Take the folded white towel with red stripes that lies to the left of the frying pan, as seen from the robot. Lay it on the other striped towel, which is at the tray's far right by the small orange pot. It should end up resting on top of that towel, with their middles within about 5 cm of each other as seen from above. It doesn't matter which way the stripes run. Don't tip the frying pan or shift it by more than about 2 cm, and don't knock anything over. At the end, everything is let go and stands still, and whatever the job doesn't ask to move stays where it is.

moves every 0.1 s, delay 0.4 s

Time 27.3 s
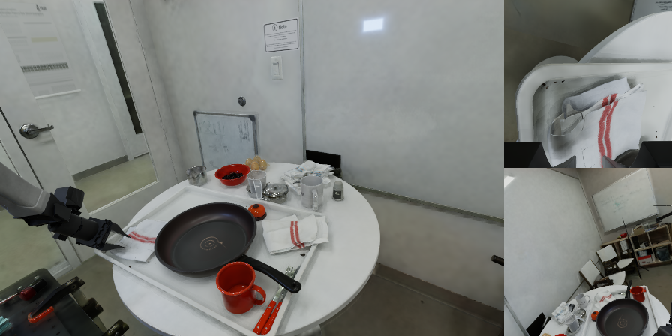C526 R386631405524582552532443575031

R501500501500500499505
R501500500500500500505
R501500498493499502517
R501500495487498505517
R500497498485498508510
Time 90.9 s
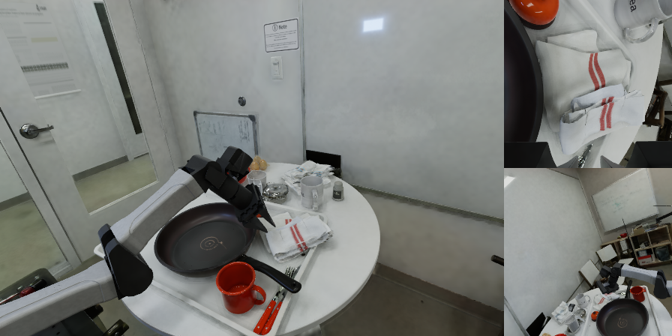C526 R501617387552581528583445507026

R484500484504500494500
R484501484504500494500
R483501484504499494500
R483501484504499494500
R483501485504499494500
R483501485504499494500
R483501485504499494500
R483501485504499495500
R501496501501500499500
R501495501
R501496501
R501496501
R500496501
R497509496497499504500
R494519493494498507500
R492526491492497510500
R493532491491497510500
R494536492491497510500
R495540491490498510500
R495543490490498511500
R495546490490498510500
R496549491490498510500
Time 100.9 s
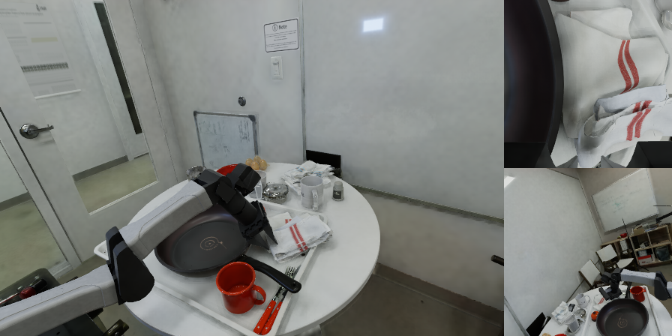C526 R501630384545586522586451513027

R498505499
hold
R501497501
R501497502
R501497501
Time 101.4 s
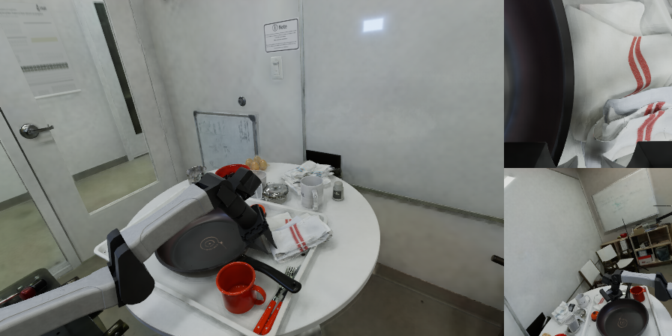C526 R500634383543588521587453514027

R501497501
R501497501
R501497501
R501497501
R500497501
R501497501
R501497501501500499473
R500498501501500499473
R500498501500500499484
R500501500500500500492
R499503500499500500492
R499503500500500501492
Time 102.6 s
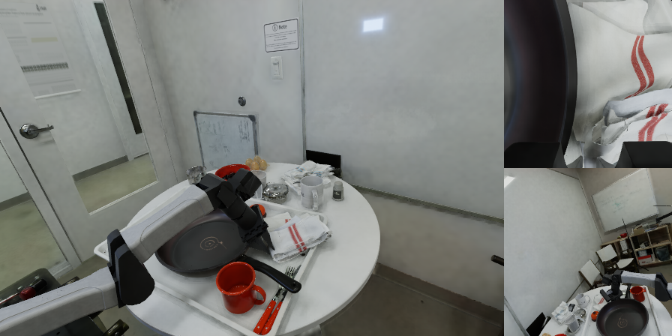C526 R500634383544588521587453514012

R499503500
R499503500
R499503500
R500502500
R499502500
R499502500
R499502500
R499502500
R499502500
R500502500
R500502500
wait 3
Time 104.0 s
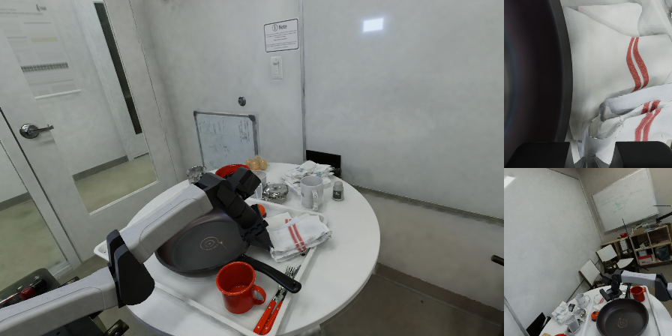C526 R500633383544587521587453513008

R500491502
R500484503500501499492
R501477506500502498492
R502467508501503496492
R501463514503506491492
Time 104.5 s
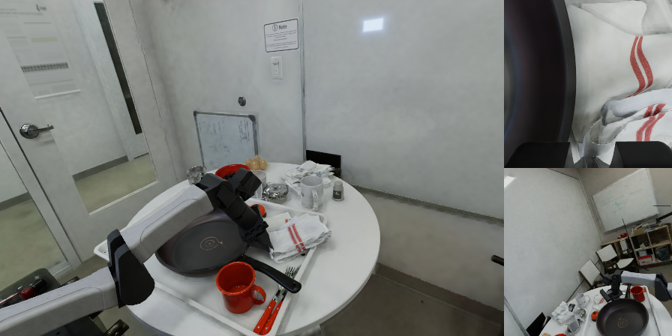C526 R500634383543588521587454514008

R501461519503509486492
R501461519503510485492
R500463516503509486492
R501466511502508488492
R504466508503508488492
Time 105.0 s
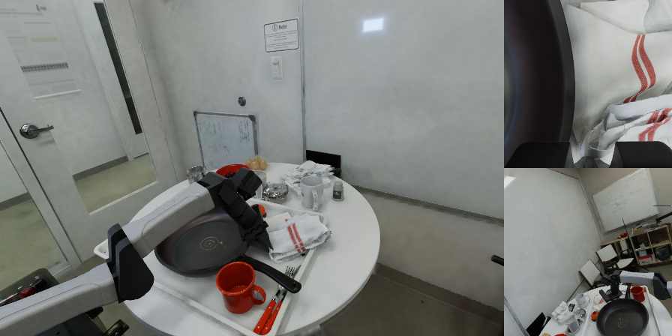C526 R499634384544588518588454511008

R504467508503507489492
R503470507502505491492
R502472506502503493492
R502474504501502494492
R502474504502501495492
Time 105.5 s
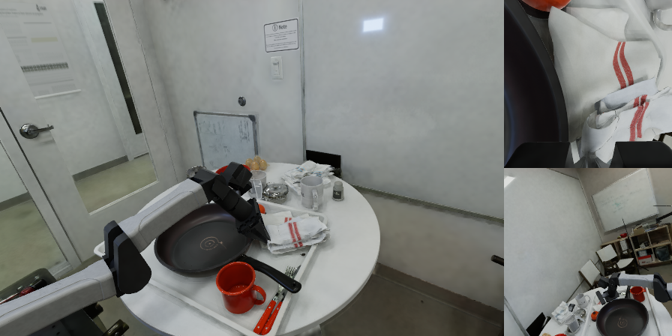C526 R499630389555582515583444503008

R502474504502501495492
R502474504502501495492
R502475504502501495492
R502477504502500496492
R502483503502500497492
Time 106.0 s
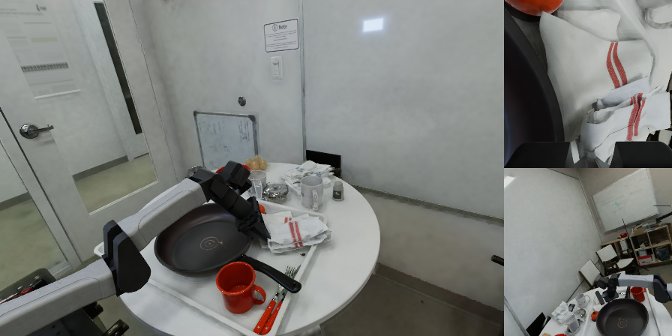C526 R499630390558581513581442501008

R502491501
hold
hold
hold
hold
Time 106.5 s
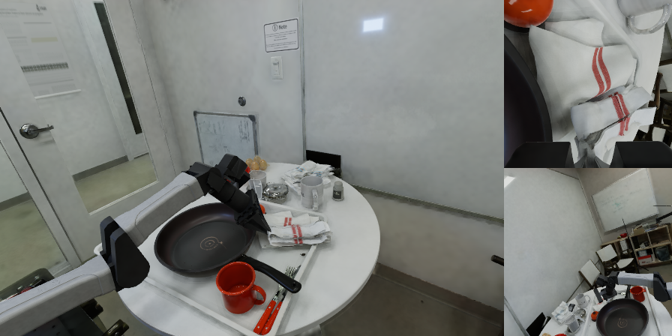C526 R500623391561578514579439499008

R501495499507502503492
R502488498514503507492
R503481499520504510492
R505475498524505511492
R507470496526506511492
R505471497526506512492
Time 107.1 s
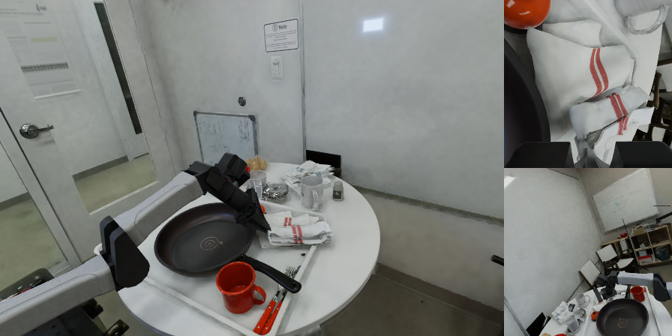C526 R499623392560578515579439498008

R502475499526505513492
R500477501526504514492
R499478502526504514492
R500477502526504514492
R502474501526506513492
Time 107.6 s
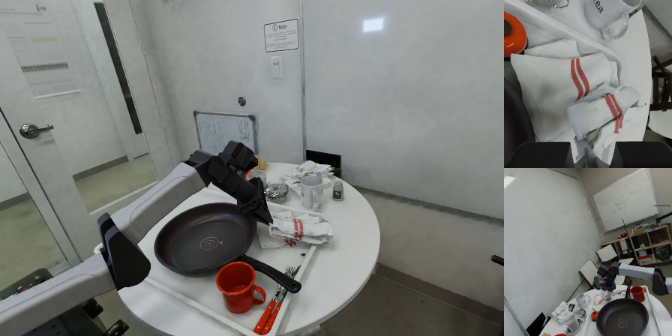C526 R502614391554578531584452476008

R503471501525508512492
R506468501525510511492
R507467501525511511492
R507468500525511512492
R507472498524511513492
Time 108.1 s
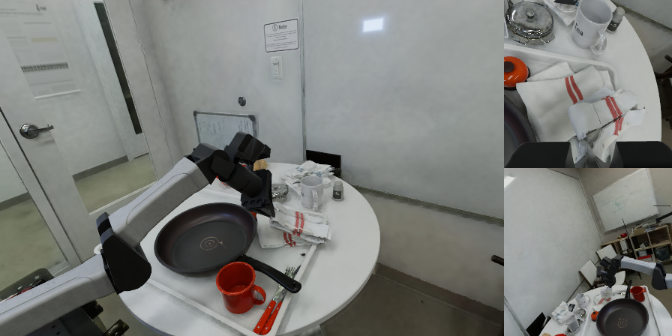C526 R503607391546574549586474457008

R508475497523511514492
R508477497522511515492
R509479498522511514492
R509482498521510513492
R509489500516506509492
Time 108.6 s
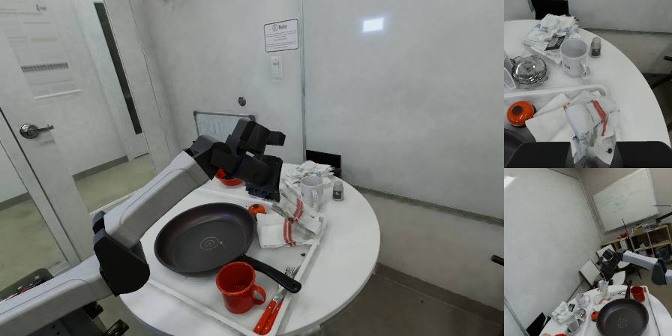C526 R507594392549562562579497439008

R508493501511502505492
R507497501507500502492
R506501501505498501492
R507503500504498501492
R508504499503498500492
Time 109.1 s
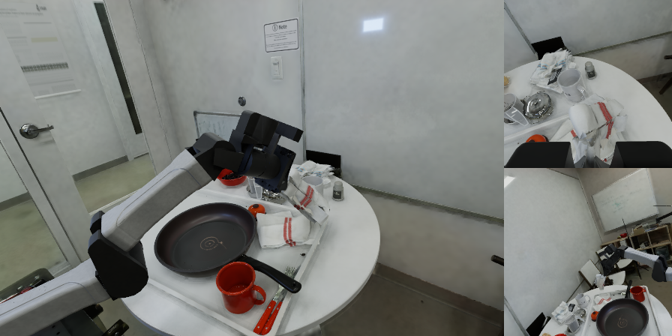C526 R513585392553549569570520431008

R508508497
R506510496
R504511495500499503492
R503507495
R503505495
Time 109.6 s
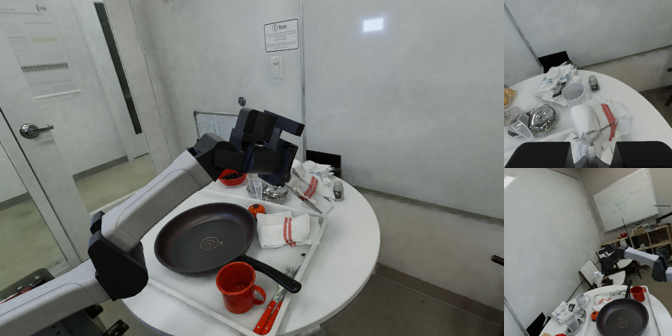C526 R515581395555542572571521433008

R503505495
R503505495
R503505496
R502506498
R500506500
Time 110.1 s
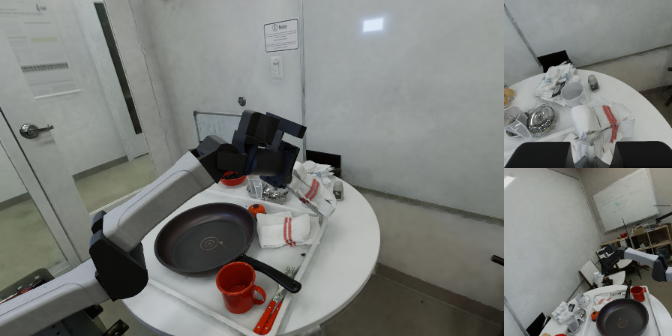C526 R516582395555543572571522433008

R499505501
R499504501
R499503501
R500503501
R500502501
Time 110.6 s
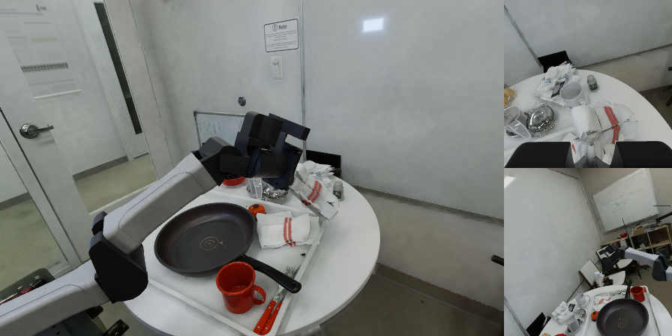C526 R517582393554542573571523434008

hold
hold
hold
hold
hold
hold
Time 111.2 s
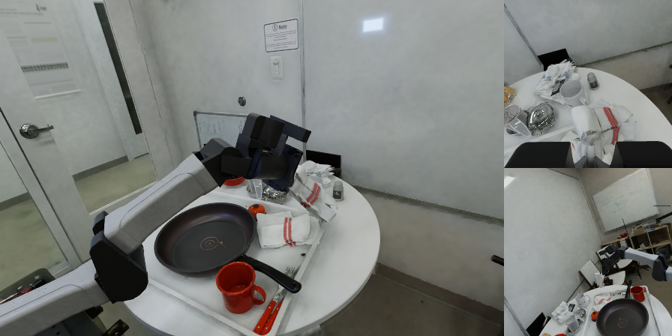C526 R517584393553543573571523434008

R494505509502493498492
R489512517504485496492
R485519523506478494492
R482531526506474494492
R481546525503474496492
R480553523502474497492
R483553517500480498492
R485553513498485499492
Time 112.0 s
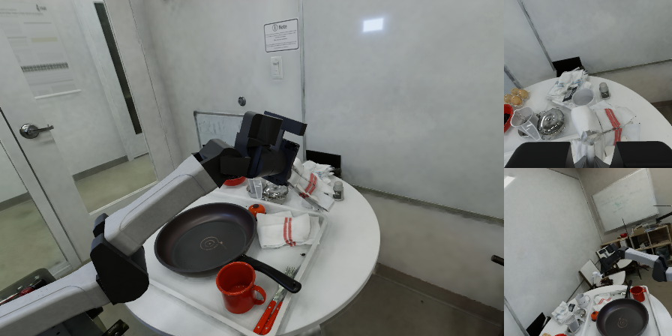C526 R515580398547534581580522445008

R487550508493487496492
R488546505489488492492
R488541504486487488492
R489540503483487485492
R490537502481487483492
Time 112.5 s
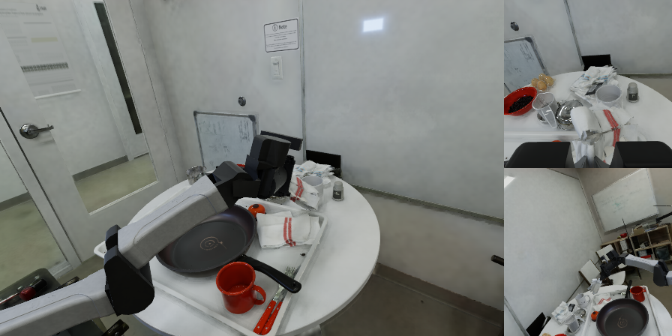C526 R510590404528529591592519466008

R492528501481487480492
R495520499482487477492
R497513497482488476492
R499509497482488475492
R500507497482488475492
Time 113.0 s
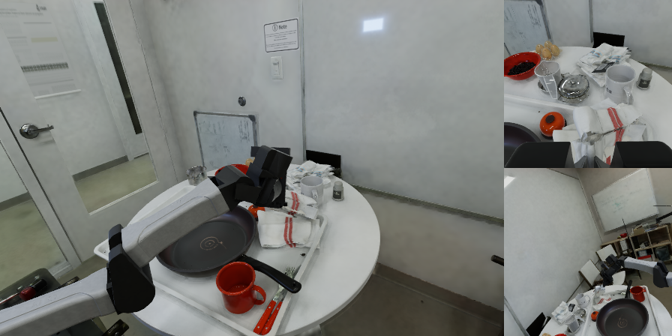C526 R505603403518543589597504478008

R500506498481488475492
R499505499481489475492
R500505499479491476492
R501505499479492477492
R502509498477494478492
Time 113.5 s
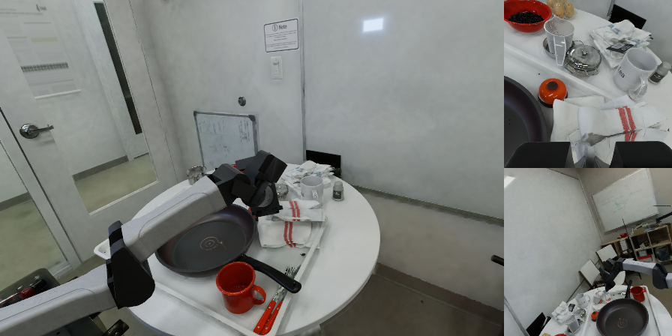C526 R502612401516558580598479496008

R503511496477495478492
R503514495476495479492
R503517494475495480492
R502521493475496482492
R501524491477497485492
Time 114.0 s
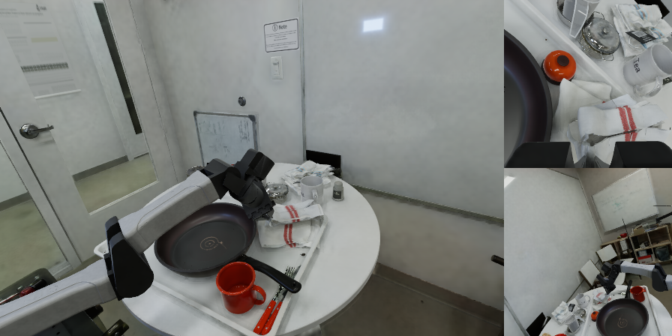C526 R500617401522572565590459515008

R501528490479498488492
R501528489483499492492
R500532488484499493492
R499535489484499494492
R497537491482498493492
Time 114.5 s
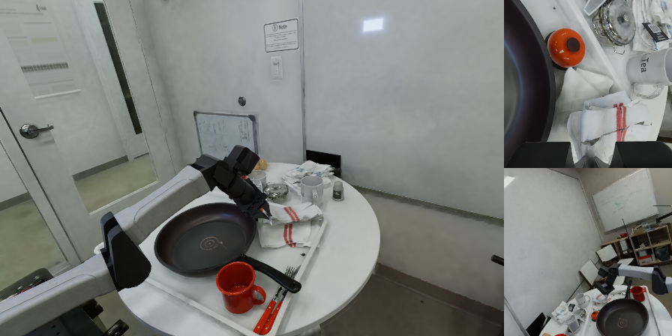C526 R501618402535579550578446532008

R495536493482498494492
R495532494486498496492
R496529494490498498492
R497529493492499500492
R497528493493499500492
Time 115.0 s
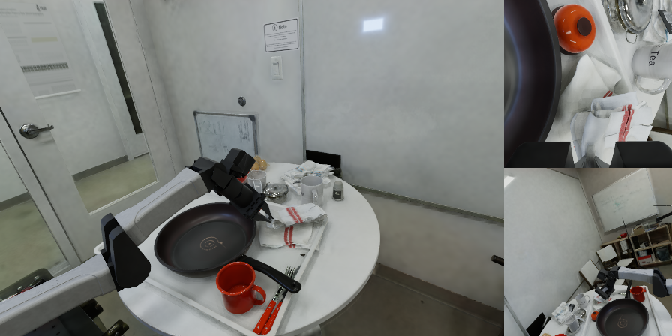C526 R502620399543581539571443541008

R497527494494499501492
R496527494494499501492
R496525495495500501492
R496518497496500501492
R497508500
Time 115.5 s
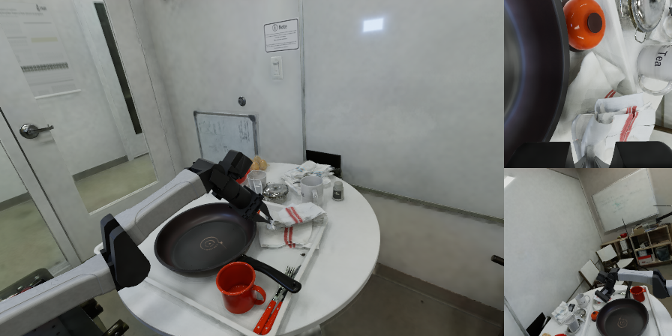C526 R502621399546582535569443545008

R497502502
R497501502
R498501502
R498501502
R498502502
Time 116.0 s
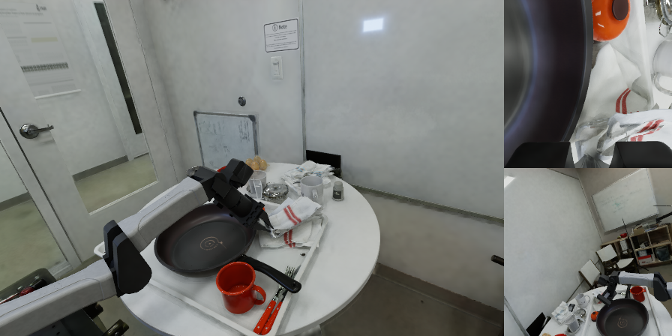C526 R502627397546583530569445547008

R499501502
R499501502
R499502501
R499501501
hold
R499504501
R499507500
R500509500
R500510500500500501492
R500511500
R500512500
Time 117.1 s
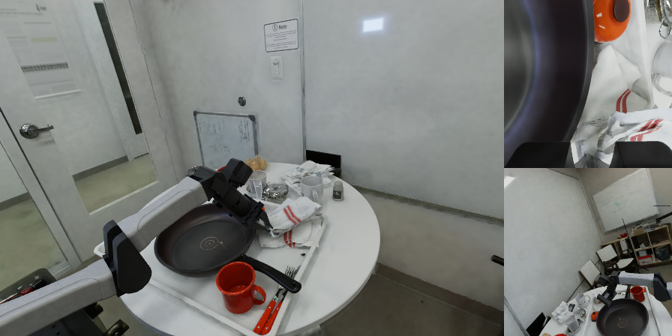C526 R501627397546584530569445548008

R500512500
R500511500
R499511500
R499511500
R499510500
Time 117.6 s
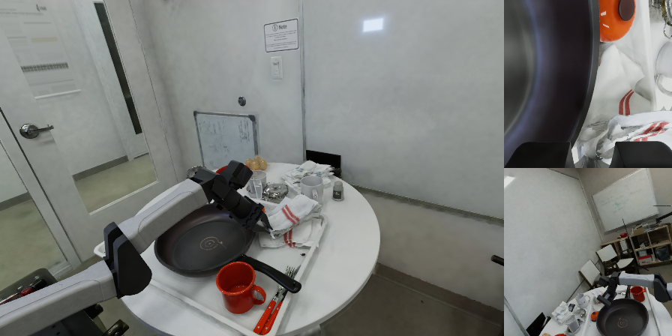C526 R501628397546584530569445548008

R499510500
R499510500
R499509499
R498509499
R498508499
R498507499
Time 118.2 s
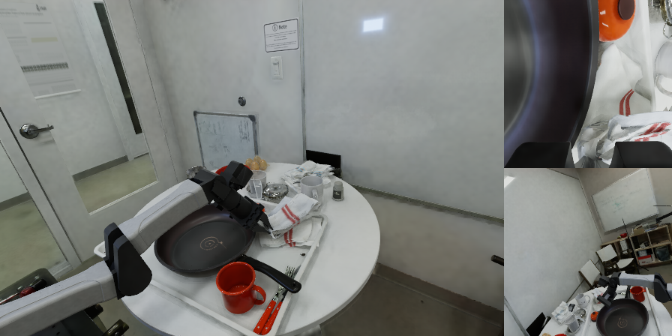C526 R502629397547583530568444547008

R498506500
R498505500
R498505500
R498504500
R498504501
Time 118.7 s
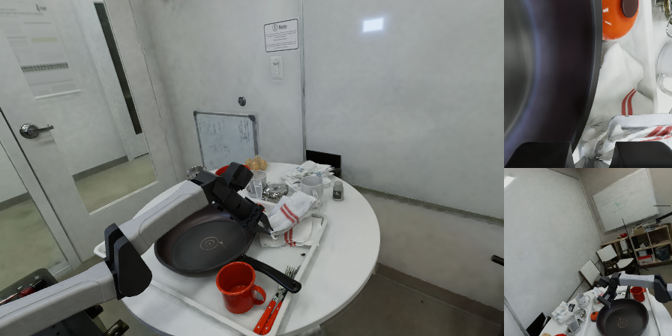C526 R502630397547583530568445547008

R499503501
R499503501
R499503501
R499502501
R499503500
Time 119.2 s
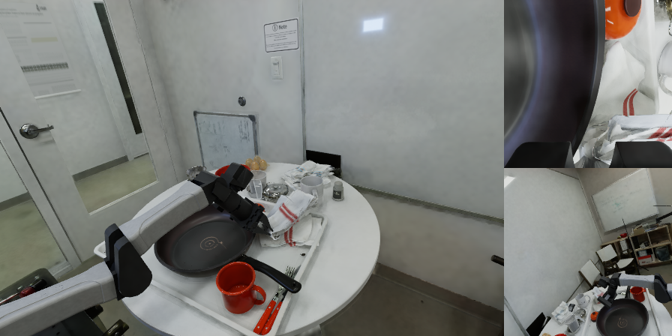C526 R502630397547583530568445548008

R499502500
R499502500
R499502500
R499502500
R499502500
R499502500
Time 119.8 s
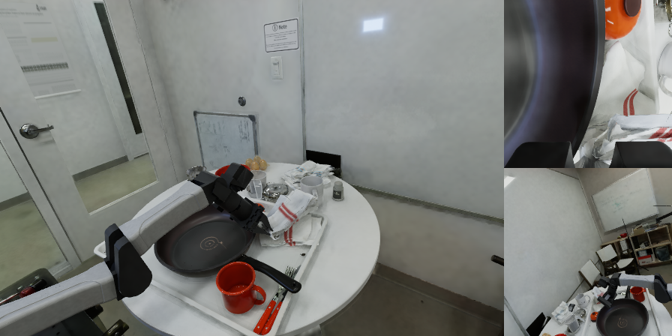C526 R502630397546583530569445548008

hold
hold
hold
hold
hold
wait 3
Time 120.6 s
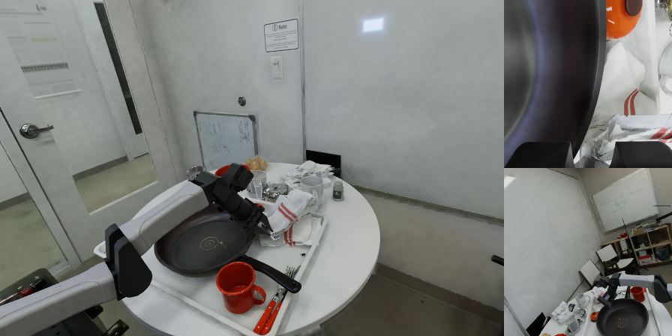C526 R502631397546584530569445548008

hold
R501504499
R503508497499500501492
R502508497
R504507495
R505505495
R506505494
R508505492
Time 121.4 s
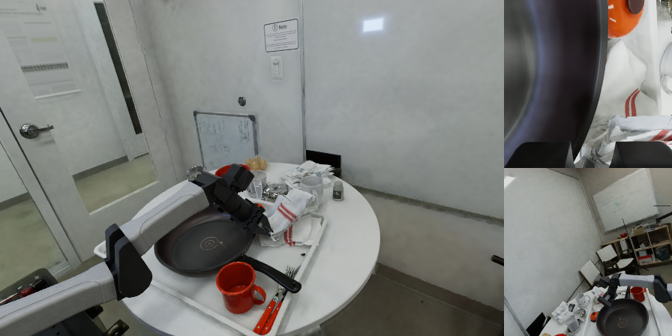C526 R502631397546584530569445548008

R509504491
R509503490
R507502492
R506500493
R506499493
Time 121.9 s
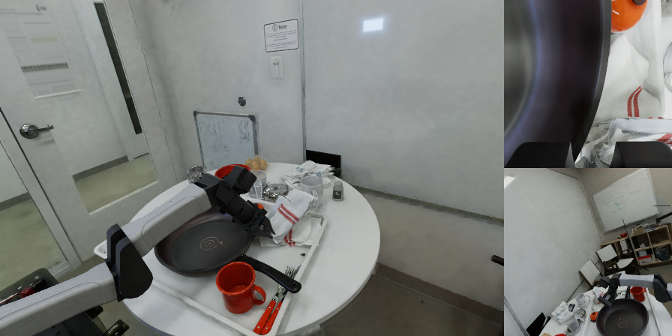C526 R503633396545584530569446547008

R505498493
R505498494
R505497494499501497492
R505498494499501497492
R505497495
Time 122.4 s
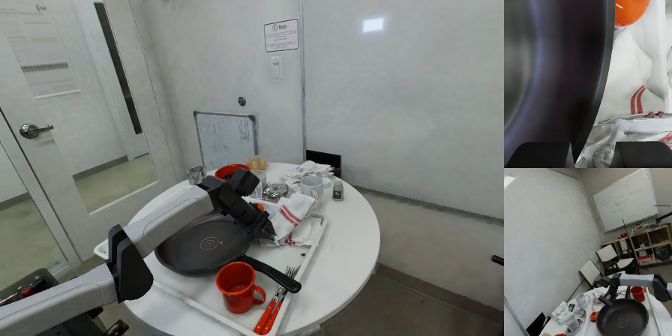C526 R504634395543585531570447548008

R504496495
R503496496
R503496496
R503496497
R502496497
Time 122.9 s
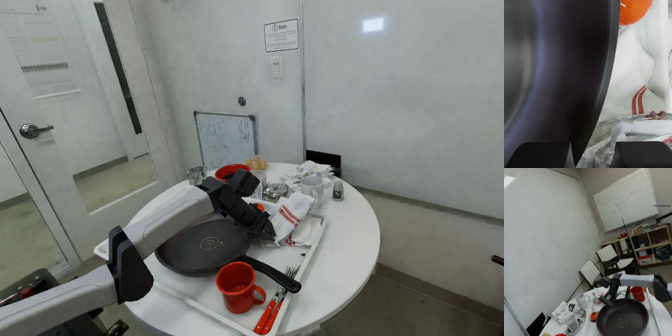C526 R504634395543584531569446548008

R502496498
R502496498
R501496499
R501496500
R501496500
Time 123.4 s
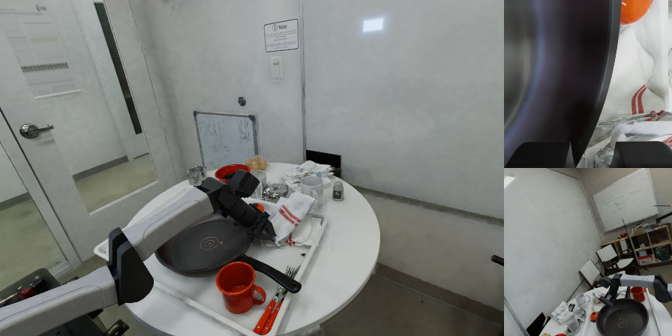C526 R504634395544584531569446548008

R501497500
R501496501
R501497501
R501497501
R501497501
R501497501
R500497501
R500497501
R501497500
R500490501501497502492
R499484502503493503492
R500478500504489504492
R501472502507486505492
R503470504511482504492
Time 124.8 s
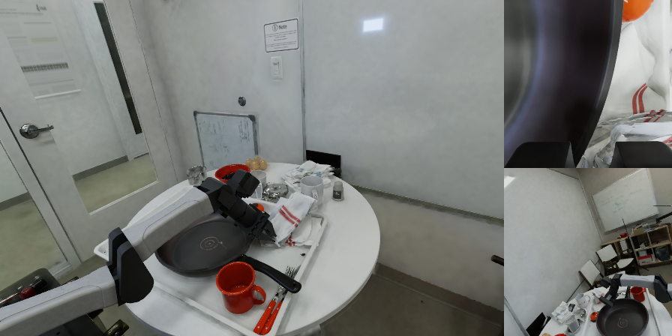C526 R504634394545584531569446548008

R505468507515479501492
R507467509517476499492
R508472509518475498492
R507481507515475498492
R506485505514477498492
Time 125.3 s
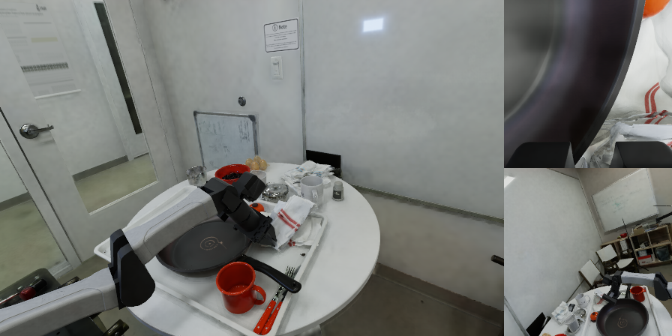C526 R503635390533587536568452555008

R504485506512480498492
R504485506512481498492
R503487504512480498492
R505484504511483497492
R506478505509488496492
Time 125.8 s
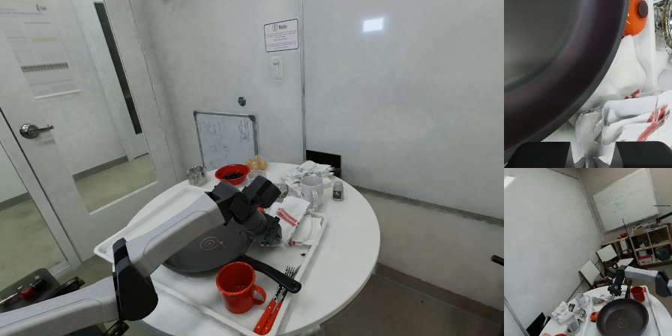C526 R506631390519580556556444561008

R506474507507492495492
R507469509506495493492
R508465509506496492492
R509465508505497492492
R509467507505498493492
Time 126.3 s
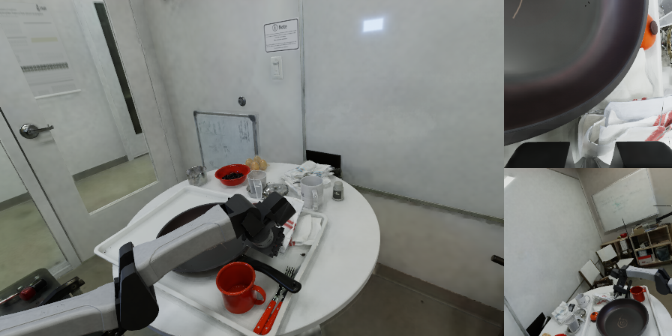C526 R505636389504576565548442565008

R508469506504499494492
R506475503503500496492
R503487500
R501499499
R500506498
